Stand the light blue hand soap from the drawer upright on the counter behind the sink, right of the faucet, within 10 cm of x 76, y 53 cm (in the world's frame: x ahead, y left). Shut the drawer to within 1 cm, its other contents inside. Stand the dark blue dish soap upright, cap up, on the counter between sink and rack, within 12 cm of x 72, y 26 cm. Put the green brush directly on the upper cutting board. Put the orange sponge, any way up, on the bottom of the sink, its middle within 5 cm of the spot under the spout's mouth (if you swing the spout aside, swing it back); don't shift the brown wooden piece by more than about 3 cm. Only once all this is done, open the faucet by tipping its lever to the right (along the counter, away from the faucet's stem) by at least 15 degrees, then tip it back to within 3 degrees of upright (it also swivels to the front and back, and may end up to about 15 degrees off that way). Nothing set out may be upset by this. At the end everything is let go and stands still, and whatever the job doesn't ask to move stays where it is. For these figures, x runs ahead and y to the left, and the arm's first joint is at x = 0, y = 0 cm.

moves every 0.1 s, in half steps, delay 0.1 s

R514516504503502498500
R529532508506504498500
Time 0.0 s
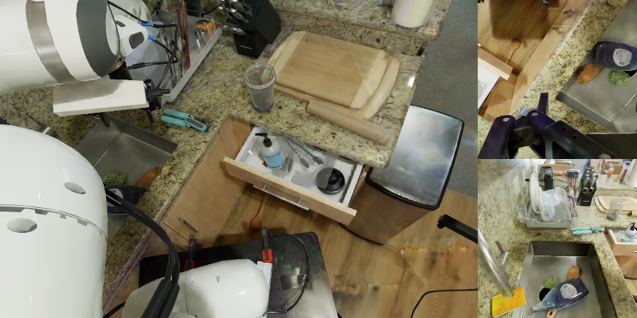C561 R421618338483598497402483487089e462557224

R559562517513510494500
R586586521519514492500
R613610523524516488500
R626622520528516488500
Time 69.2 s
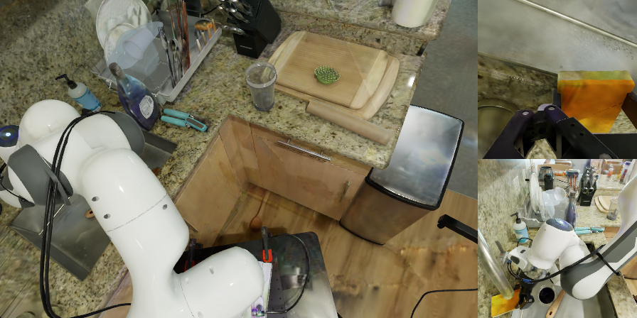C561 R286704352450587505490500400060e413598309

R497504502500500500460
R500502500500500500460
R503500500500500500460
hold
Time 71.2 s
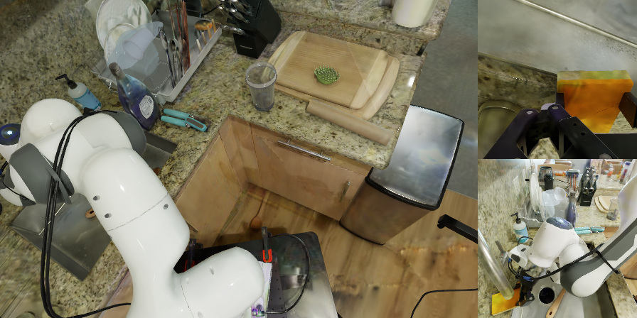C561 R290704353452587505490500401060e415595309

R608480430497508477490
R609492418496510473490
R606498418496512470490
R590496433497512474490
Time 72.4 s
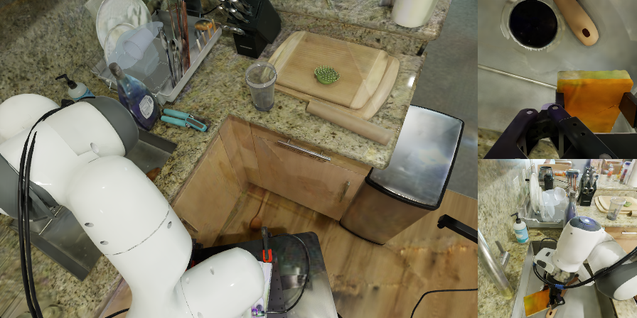C561 R313705339469595504485500401060e421579299

R498486494
R500494497
hold
R501504502
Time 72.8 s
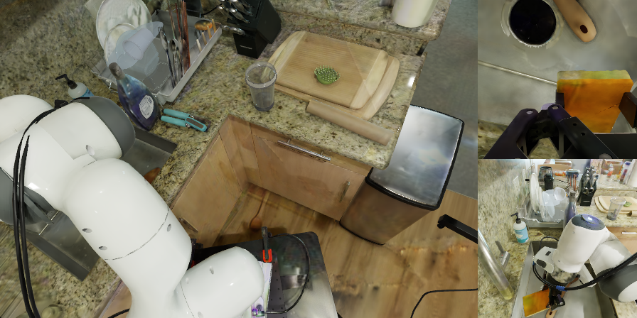C561 R313703338470595506484501401060e421578297

R500504500
R499504498
R496502498
R496502498
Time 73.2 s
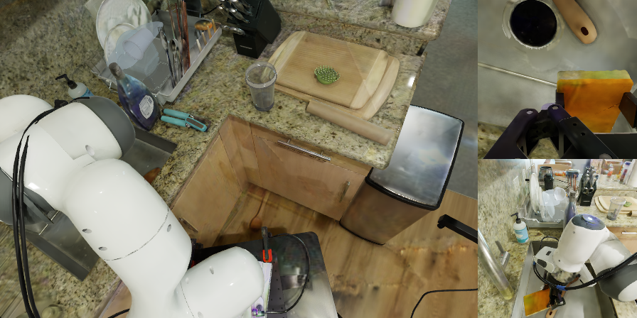C561 R313703338470595506483501401060e421578297

R496502498
R496502498
R496502498
R497502500
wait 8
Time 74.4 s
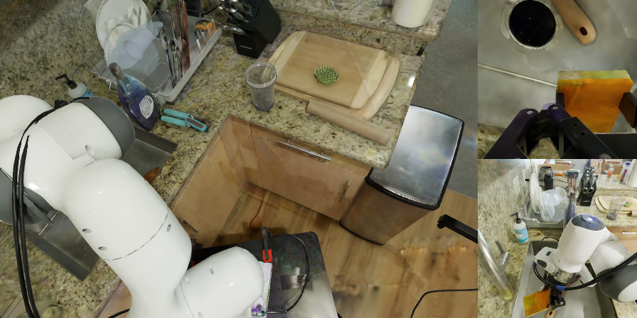C561 R313704338470595505483500401060e421578297

R497498502
R497498502
R491512495498494504490
R484526487499486508490
R472554474498474517490
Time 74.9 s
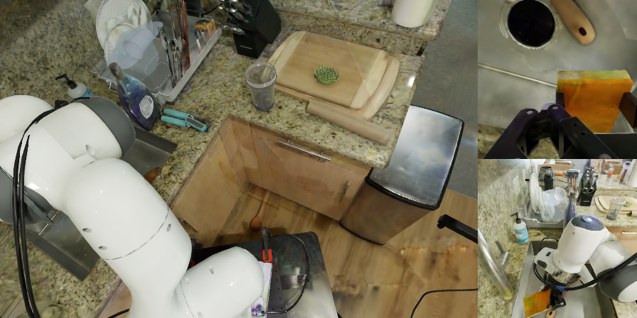C561 R313705337469595504486500401060e420579299

R464578465499466524490
R459598458498462527490
R457610455500460528490
R457602465499466524490
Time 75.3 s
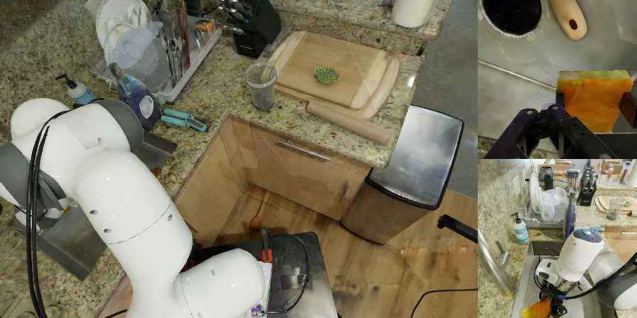C561 R308717330459591496504498400060e419588306

R457588478501474520490
R454574493502482516490
R454566501503486513490
R457564504503490510490
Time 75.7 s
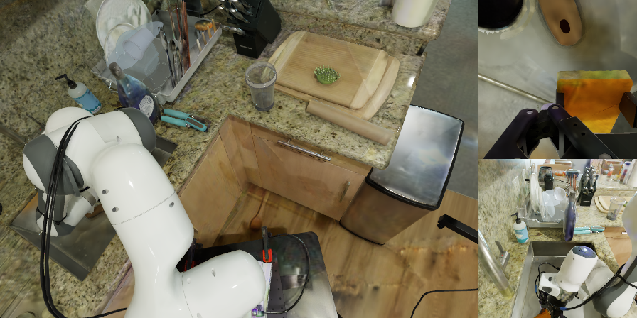C561 R304729327454588490515497401060e417601314

R457566504503492508490
R460562504505494506490
R464558503504496505490
R474542506505496503490
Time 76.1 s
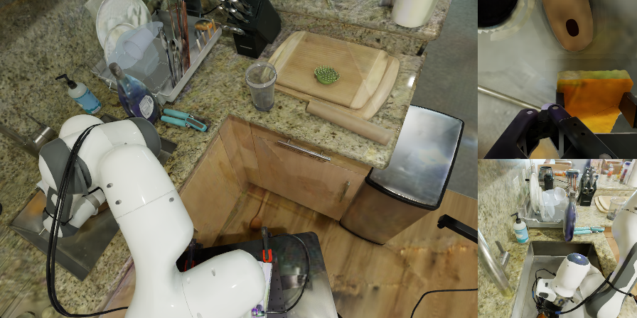C561 R300738327452587488518496402060e415610316

R482526507507496502490
R488514507507498502490
R492506506507498502490
R495504504508498501490
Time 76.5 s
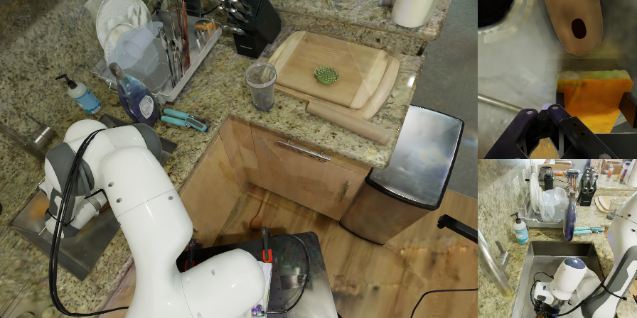C561 R298740328451586488518496402060e413614317

R497506502507498499490
R497506500
R497504500
hold
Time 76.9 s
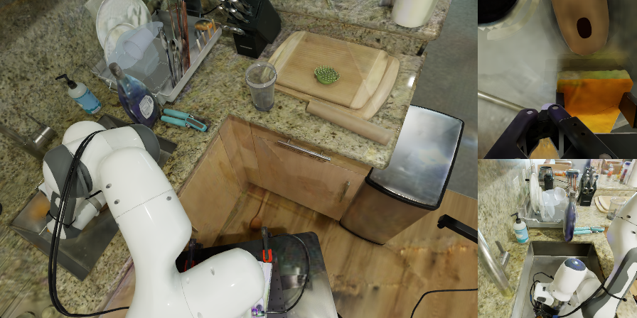C561 R297741328451587490520499402060e412614316

hold
hold
hold
hold
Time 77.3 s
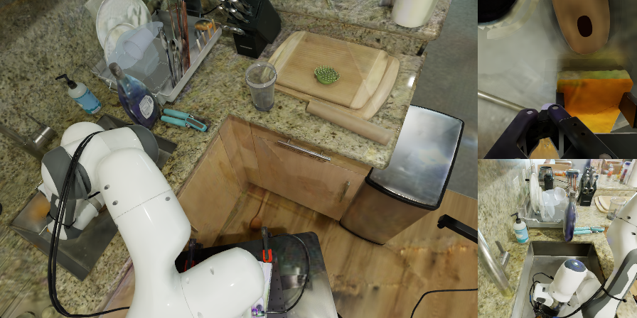C561 R297741328451587490519499402060e412614316

hold
hold
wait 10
R502498499500498500514
R502498499500498500511
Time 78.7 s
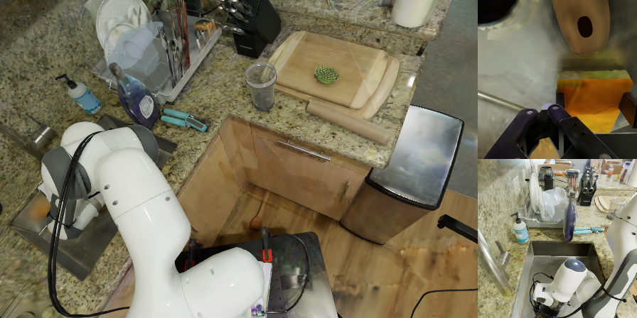C561 R297741328451587490519499402060e412614316

R502498499500498500511
R502498499498500501505
hold
hold
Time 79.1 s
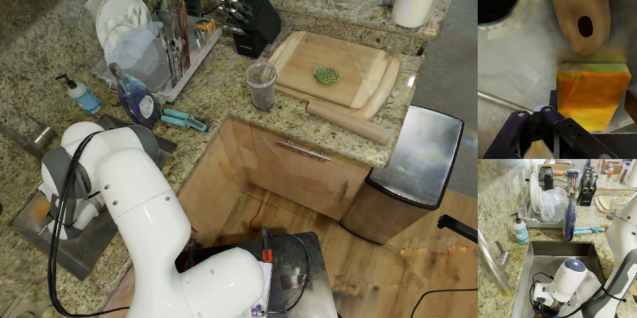C561 R297741328451587490518499402071e412614316

R503500498
R503502495
R503502495
R502502496
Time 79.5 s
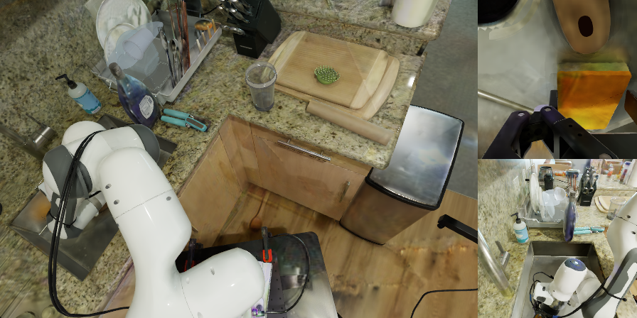C561 R297741328451587490518499402071e412614316

hold
R507480499
R513460500
R527426504
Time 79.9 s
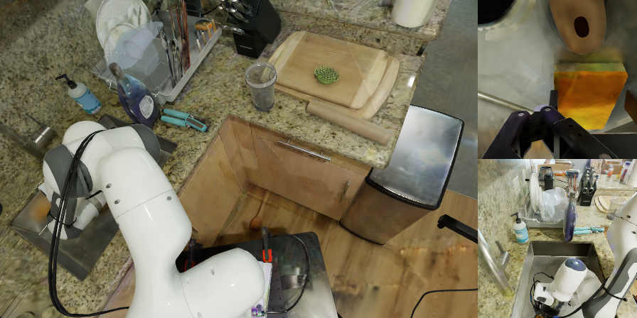C561 R297740327450586489518498402071e414612316

R540398509503502500500
R555376533503510500469
R566366554504518502469
R576364580502530503472
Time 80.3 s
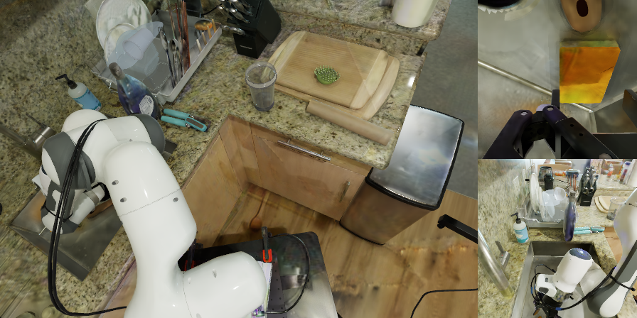C561 R301725332447584491516500401057e421603317

R578364594501538504483
R575364601499544506492
R571362602499546508500
R559362606499546508500
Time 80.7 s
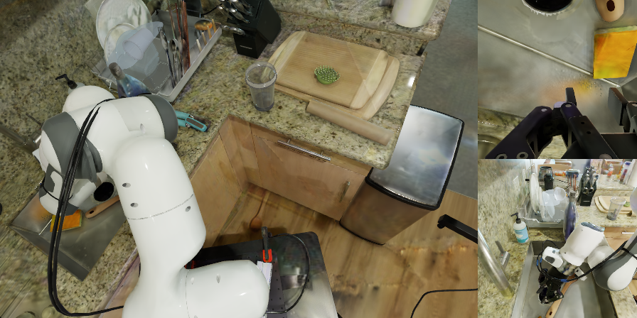C561 R311705348443582502498502400040e432590314

R549362609500546510500
R522370618499548511500
R497376625499548511500
R459390632499546511500
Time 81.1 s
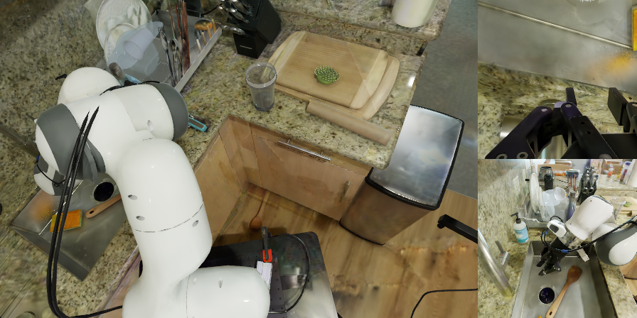C561 R317686366440579516477502403040e437581310

R430400640499544511500
R415418631497538510500
R407430620497534510500
R420450595496526508500
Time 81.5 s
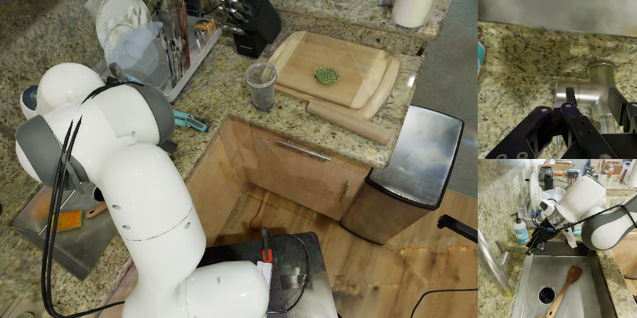C561 R309673385441575529460503409040e432581307

R430468576493520508500
R451488551494514505500
R466498535494510505500
R475502523495508504500
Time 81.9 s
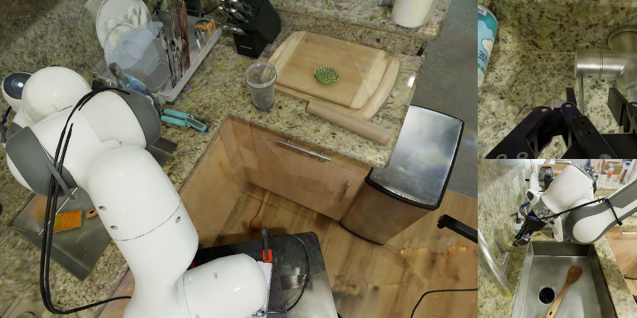C561 R303669393441574532454502411040e426584307

R478502515494506502500
R482498512494506502500
R482498509494506502500
R483498508497504502500
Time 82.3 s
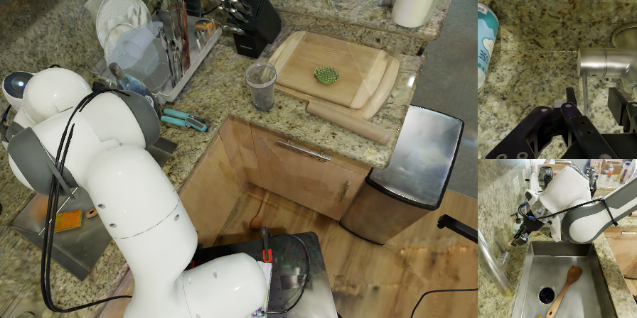C561 R302669394441574532453501412040e425585308

R488500504
R494502502
hold
R504500502
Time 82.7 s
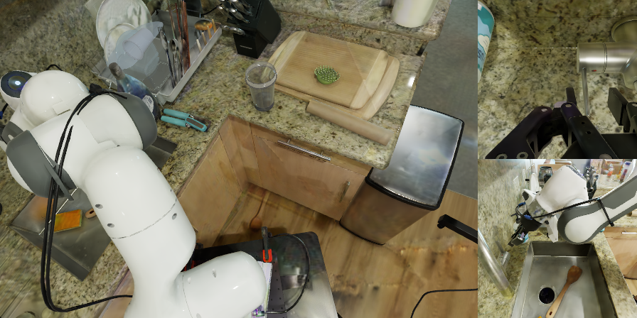C561 R300669394441574532452500412040e424586308

R504500502
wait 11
R502498496
R502498496
R487504503500500500490
R472508510500500500490
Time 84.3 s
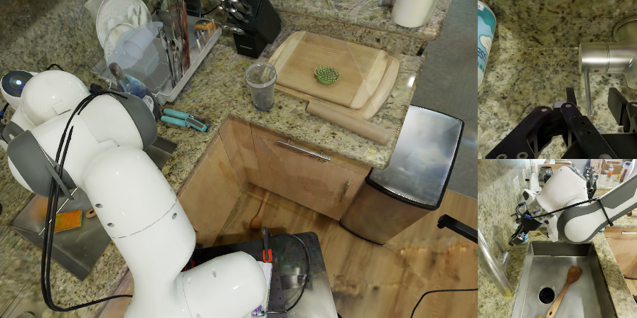C561 R301669395441574532451500413037e423587308

R451516519500500500493
R431520529
R420526538
R414530543
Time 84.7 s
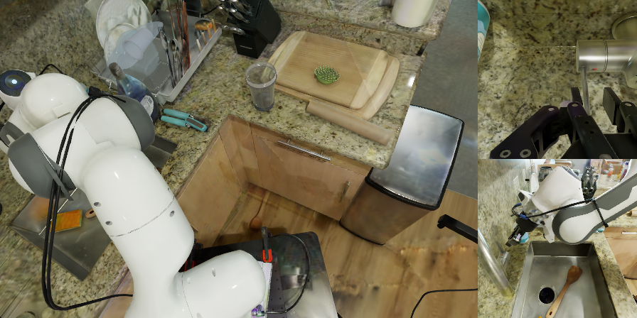C561 R295671396442575531452499412030e420591309

R423528541
R433524541
R452516533
R467510526
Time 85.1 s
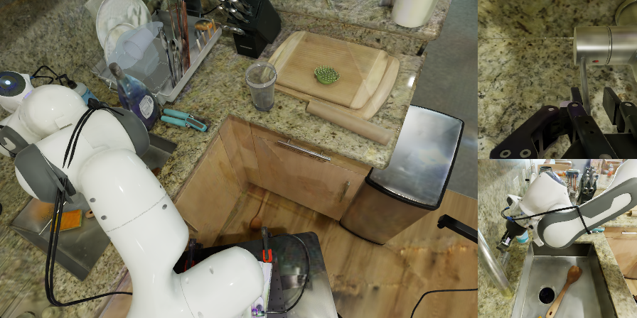C561 R287674399441575531452498412030e414599311

R485510530
R499512534
R508516539
R512520541
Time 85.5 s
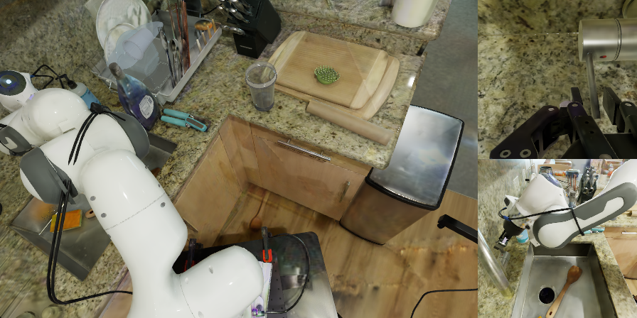C561 R287675402441575531451498413030e413603312

R512522541
R511520540
R508516532
R504512527
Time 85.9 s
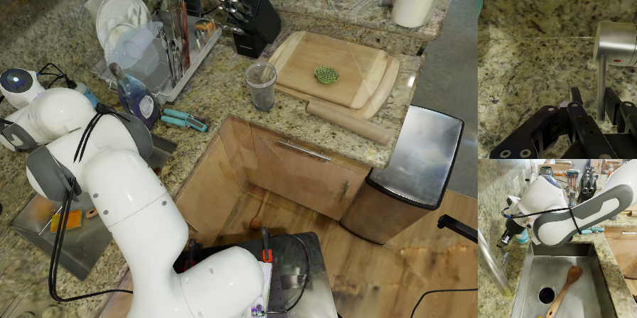C561 R289677406442575532451498413030e413605313

R502508522
R499504518
R498502517
R498502517
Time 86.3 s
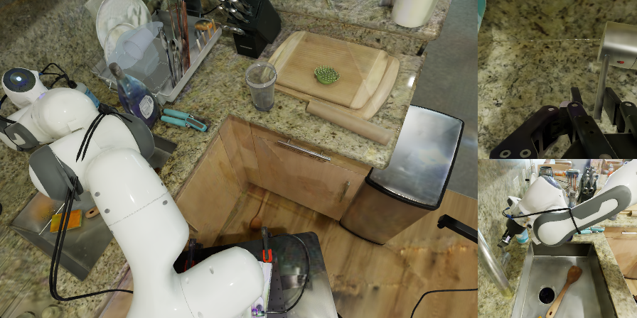C561 R289678406442575531451499413030e413606314

R498502517
R498502514
R497500510
R499498506
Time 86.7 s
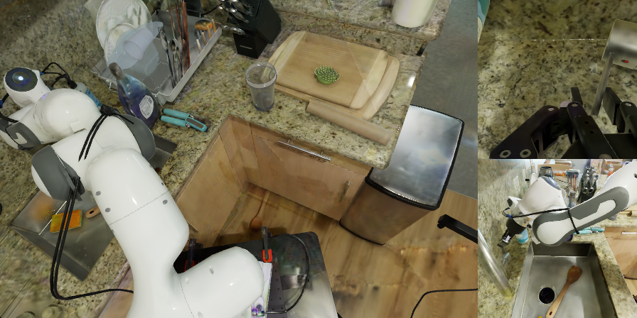C561 R289678408441575532451499413030e413607314

R498496501
hold
R499500496
R499504493
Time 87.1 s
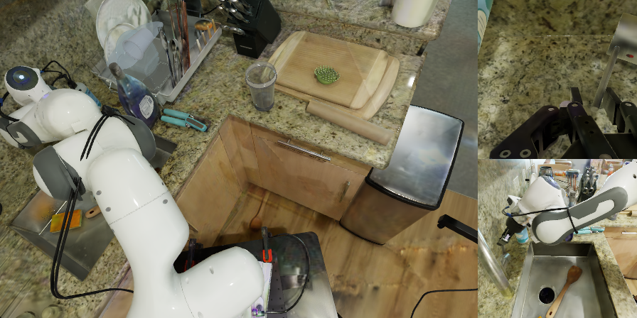C561 R289677409441574533451500413030e413608314

R498506491
R498506491
R498506491
R499504493
R501502494
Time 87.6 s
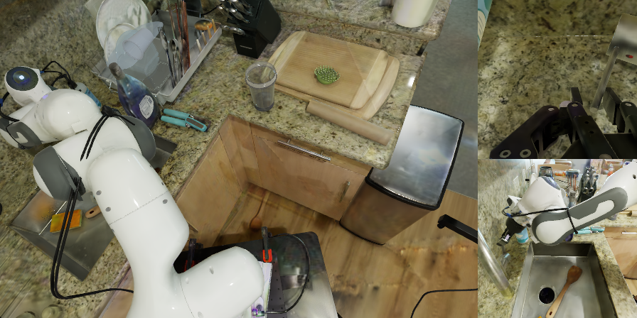C561 R288678409441574532451499413030e413608314

R502500496
R503500498
R503500498
R504498499
R504498499
